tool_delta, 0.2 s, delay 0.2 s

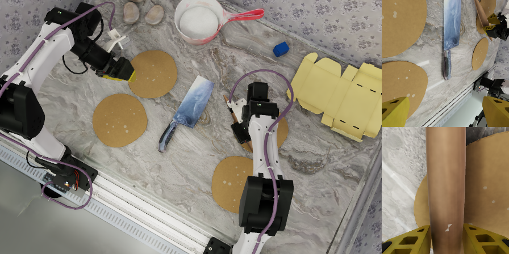R 177 1035 203, 0 100 -2, 89 0 46, 27. L -192 900 340, 64 70 -33, 63 -72 -31, 70. Camera 1062, 0 98 21, 100 0 0

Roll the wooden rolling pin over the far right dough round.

R499525504500500499511 L500500500500500500501
